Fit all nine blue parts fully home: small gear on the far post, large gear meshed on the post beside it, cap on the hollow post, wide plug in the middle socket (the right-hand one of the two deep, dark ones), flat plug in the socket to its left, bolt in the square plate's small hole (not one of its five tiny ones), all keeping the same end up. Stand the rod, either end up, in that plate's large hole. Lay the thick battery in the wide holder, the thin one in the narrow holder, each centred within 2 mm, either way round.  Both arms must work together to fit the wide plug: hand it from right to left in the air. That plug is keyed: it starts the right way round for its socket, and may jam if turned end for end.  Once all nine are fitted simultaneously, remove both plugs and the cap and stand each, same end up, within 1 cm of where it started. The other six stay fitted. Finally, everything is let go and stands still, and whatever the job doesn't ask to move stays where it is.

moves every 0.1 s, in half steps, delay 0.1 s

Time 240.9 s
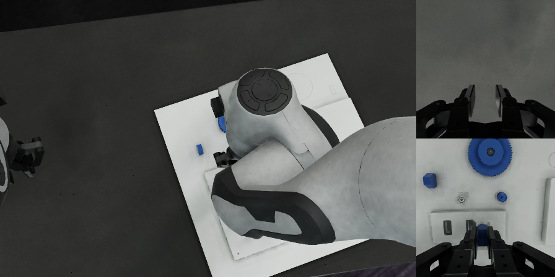C572 R519737319501600501595499532011e560591251 L421710305500600500594500535026e451585208

R550500555
R546506557
R544508560496496502490
R550512569495496504490
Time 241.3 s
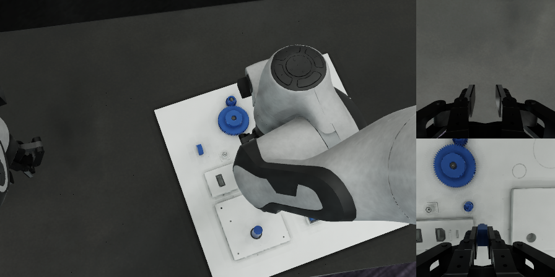C572 R530735327501600502595498532011e564591252 L421710305500600500594500535026e451585208

R539516560495496504490
R543520565495498504490
R546524569495498504490
R553526576493496503490
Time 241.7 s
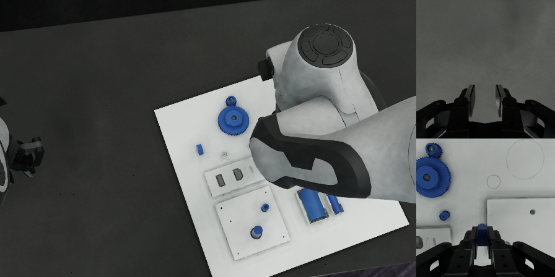C572 R538734335501600502595498532011e566591254 L421710305500600500594500535026e451585208

R540526563494496501490
R544526568496498502490
R546526572
R554526577496496502490
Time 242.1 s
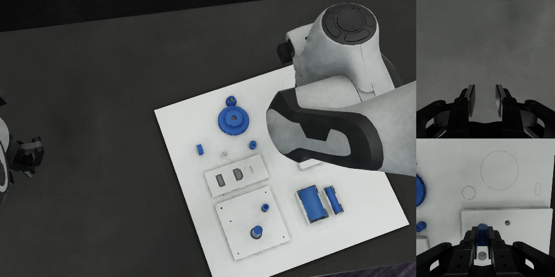C572 R546734341501600502595498532011e567593258 L421710305500600500594500535026e451585208

R543526565496496502490
R548526568495496504490
R547528570495496504490
R551526572495496504490
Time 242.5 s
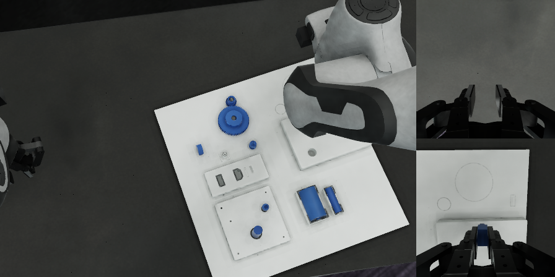C572 R554734349501600502595498532011e569595262 L421710305500600500594500535026e451585208

R542526567
R533538555
R522548546
R515552539
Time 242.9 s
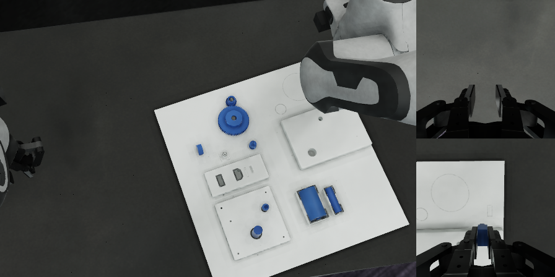C572 R562735357501600502595498532011e572597267 L421710305500600500594500535026e451585208

R508548534
R504546529
R501542524
R498540521
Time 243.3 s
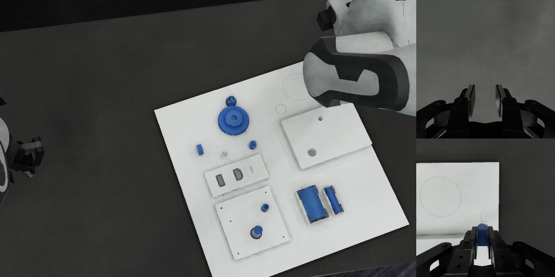C572 R564739358501600500595499532011e572599270 L421710305500600500594500535026e451585208

R498538521
R497536522
R499534523
R499534523
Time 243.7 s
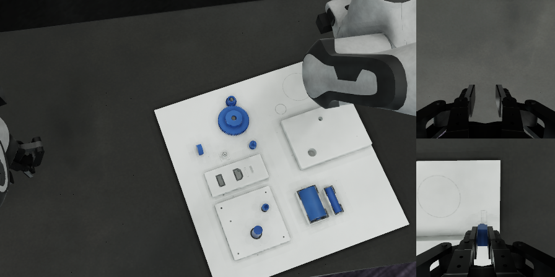C572 R563741357501600499595499532011e572600271 L421710305500600500594500535026e451585208

R499534523
R499532523
R499532523
R499530523
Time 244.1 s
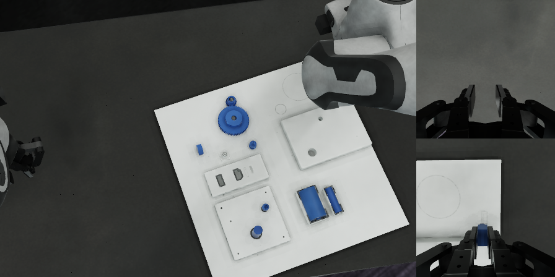C572 R563742357501600499595500532011e572601272 L421710305500600500594500535026e451585208

R499530523
R499530523
R499530523
R499530523
R499528523
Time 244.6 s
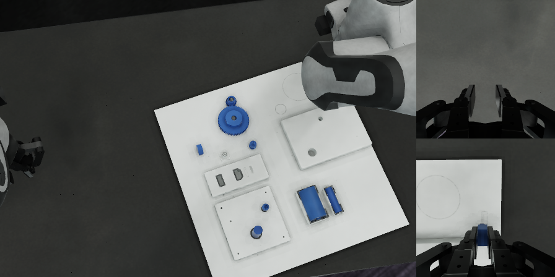C572 R563742358501600500595500532011e572602273 L421710305500600500594500535026e451585208

R499526519
R500520514
R499512509
R498502503
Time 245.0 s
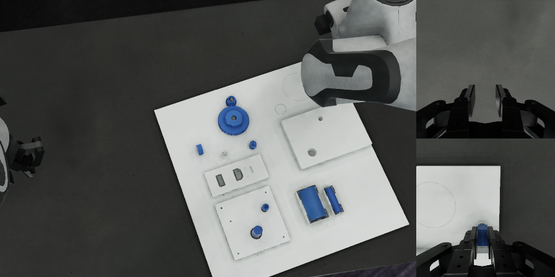C572 R564746360500600500594500533011e572604276 L421710305500600500594500535026e451585208

R497500498
R496500495
R497500493
R499500494
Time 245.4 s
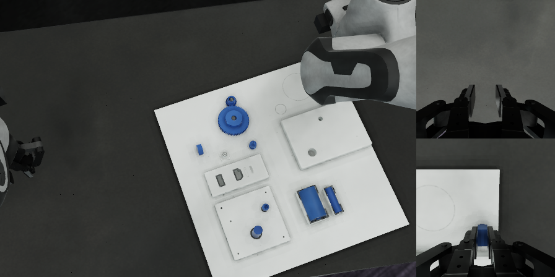C572 R564746361500600500594500534011e572604276 L421710305500600500594500535026e451585208

R499500494
R499500494
R499500494
R499500494
R501500496
R501500496500500500515
R501500496500500500515
R501500496500500500515
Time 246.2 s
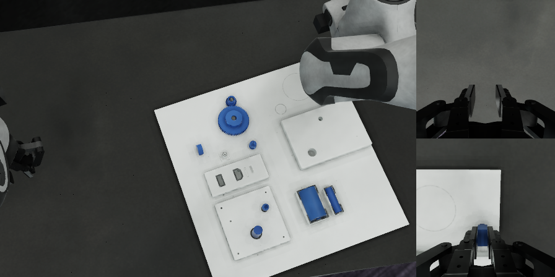C572 R563746361499600500594500534016e572604276 L421710305500600500594500535026e451585208

R501498498500500500505
R501494503
R501494506
R501494506
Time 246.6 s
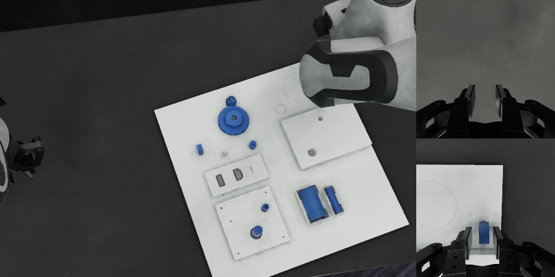C572 R563747360500600500594501534026e572604276 L421710305500600500594500535026e451585208

R501494506
R501494503
R501494503
R501494503
R501482503
R502468501
R501458498
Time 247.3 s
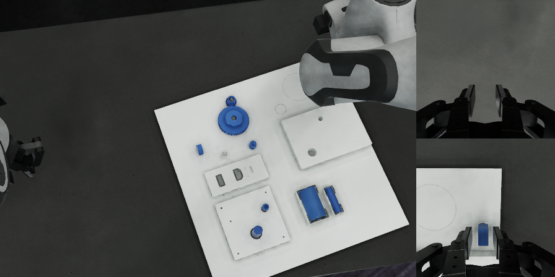C572 R563746361499600500594500534026e572604276 L421710305500600500594500535026e451585208

R502450494
R500426486
R497404479
R492386458
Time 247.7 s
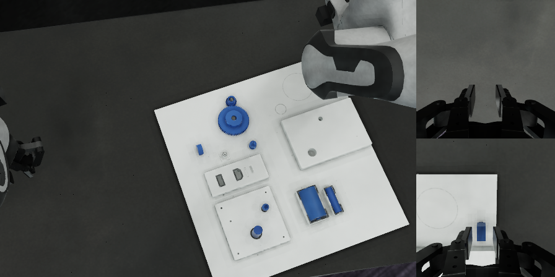C572 R563739362500600501594500533026e572601272 L421710305500600500594500535026e451585208

R485376440
R478378411
R474386387
R471394370
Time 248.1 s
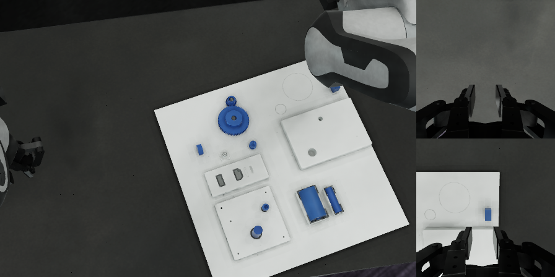C572 R561722358499600501594500534026e572594259 L421710305500600500594500535026e451585208

R469400362
R469402359
R469402359
R470404360
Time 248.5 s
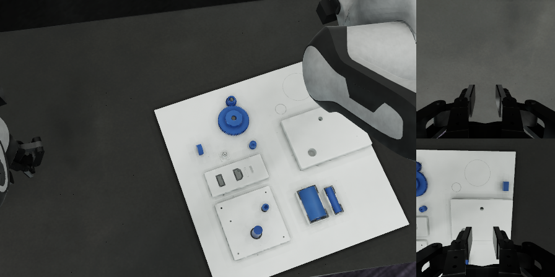C572 R555705340498600500593502536026e571586236 L421710305500600500594500535026e451585208

R469404362499506497500
R482434397501506496500
R493462431501506496500
R502490461499506497500
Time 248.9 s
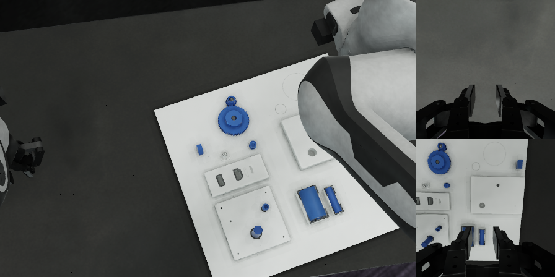C572 R550693326499600501593501536026e571585218 L421710305500600500594500535026e451585208

R506506477497506498500
R506512484497506498500
R505510489497506498500
R504508491
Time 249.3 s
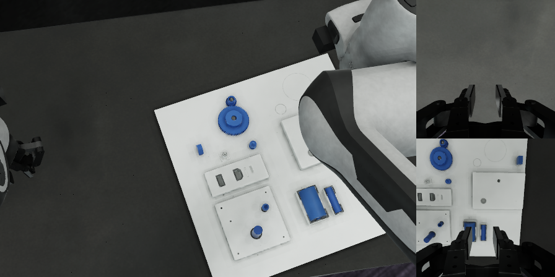C572 R550692323499600501594500535026e571586213 L421710305500600500594500535026e451585208

R503504495
hold
hold
hold
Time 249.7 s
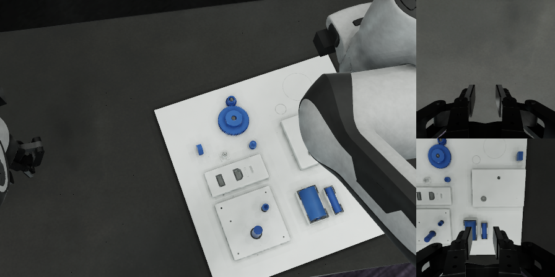C572 R551693322499600500594501533026e571586213 L421710305500600500594500535026e451585208

hold
hold
hold
hold
R503498502
R503498502
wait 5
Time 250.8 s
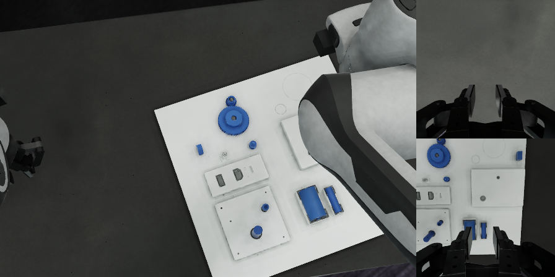C572 R551693322500600500594500533026e571586213 L421710305500600500594500535026e451585208

done
